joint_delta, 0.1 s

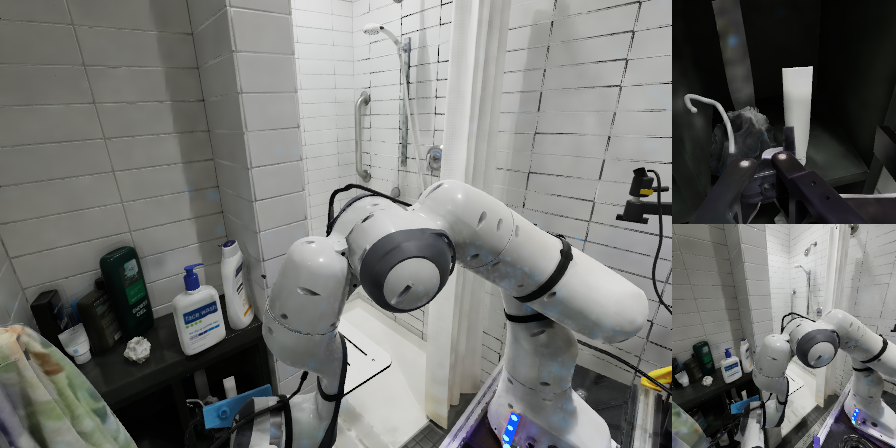R joints 59 56 -7 -105 -95 116 -18, 533 349 -43, 89 -35 -31, -37 -93 -2, 62. Camera -84 602 639, 67 -66 -34, -71 -70 -4

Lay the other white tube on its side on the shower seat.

R509532490540481491482501
